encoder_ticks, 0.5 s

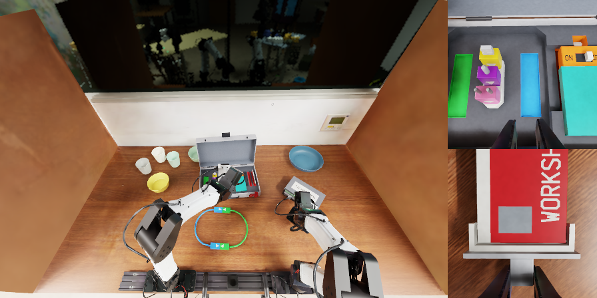R joints -8 72 30 -30 12 32, 231 -315 38, 27 -25 -93, -67 -75 1, 14. L joints -39 99 68 -23 -29 -34, 388 41 132, 69 5 -72, 8 -100 1, 15. Camera -75 20 878, 68 2 -74, 1 -100 -2
1961,2864,2392,1704,2190,2414,14,1599,3175,2823,1789,1718,1662,15

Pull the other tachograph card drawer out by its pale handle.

2012,2800,2352,1673,2207,2461,7,1599,3175,2823,1789,1718,1662,14
